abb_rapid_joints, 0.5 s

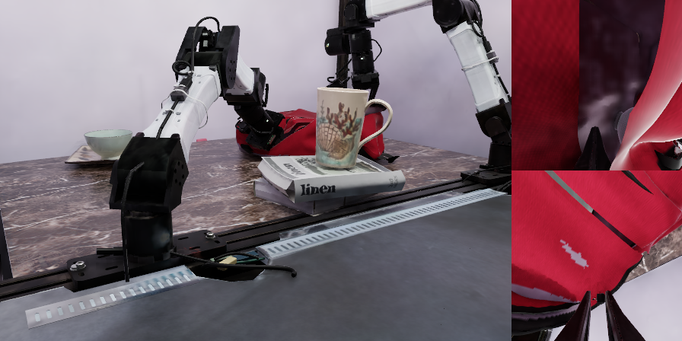R joints 16 117 108 -85 9 -38, 371 -343 129, -5 -17 -98, 78 -62 7, 21. L joints -44 152 127 -19 19 -64, 444 -103 26, 26 -70 -66, 9 -66 74, 0. Camera -552 563 269, 83 -49 -25, -51 -86 -1
T_ROB_R: MoveAbsJ [15.8,117.1,107.8,-85.1,9.5,-37.7], vmax, fine, tool0;
T_ROB_R: g_MoveTo 21.1;
T_ROB_L: MoveAbsJ [-44.3,152.3,127.0,-18.8,18.6,-63.7], vmax, fine, tool0;
T_ROB_L: g_MoveTo 0.0;

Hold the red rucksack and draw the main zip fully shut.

T_ROB_R: MoveAbsJ [16.0,117.3,108.3,-85.7,9.5,-37.4], vmax, fine, tool0;
T_ROB_R: g_MoveTo 11.4;
T_ROB_L: MoveAbsJ [-43.3,152.2,125.8,-21.1,17.7,-64.4], vmax, fine, tool0;
